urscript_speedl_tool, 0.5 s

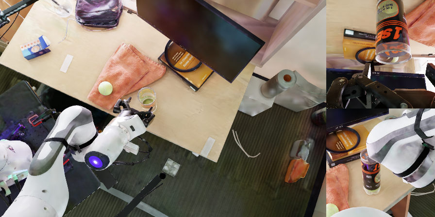R -83 960 226, 30 70 65, -91 0 42, 88. Camera 1208, 0 98 21, 100 0 0

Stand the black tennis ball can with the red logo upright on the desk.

speedl(in_tool([0.000, -0.001, 0.000, 0.00, 0.00, 0.00]), a=5)
rq_move(0)
